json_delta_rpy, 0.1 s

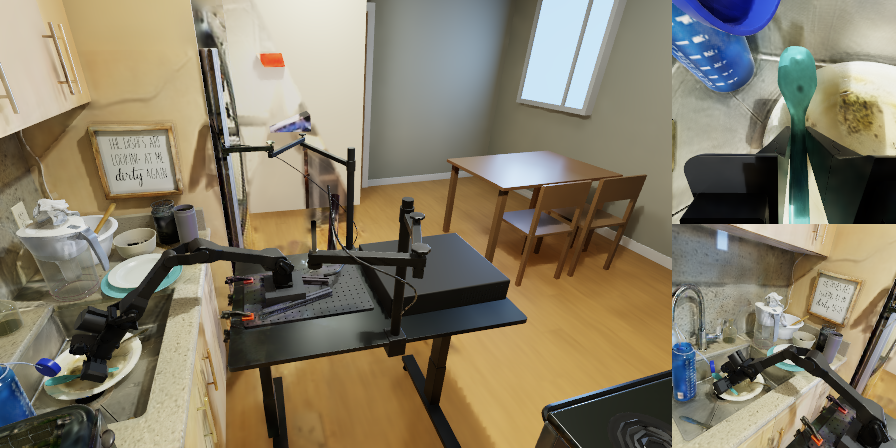R 608 194 77, 65 18 -74, 22 -97 -5, 11. Camera 62 1079 936, -21 -87 -45, -97 23 0

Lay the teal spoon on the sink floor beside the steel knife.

{"arm": {"position": {"x": -14.3, "y": 24.9, "z": -4.6}, "rotation": {"roll": -0.4, "pitch": 0.1, "yaw": 3.5}, "grip": 0.00}}
